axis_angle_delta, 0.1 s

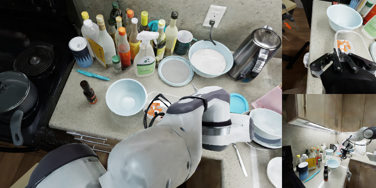R 624 0 52, -19 70 -69, 91 39 15, 7. Camera 364 -84 805, 35 29 -89, 65 -76 1

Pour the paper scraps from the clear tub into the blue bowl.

position: 0.2 -0.2 0.4; rotation: 0.31 0.72 0.62 0.1; gripper: 0.0
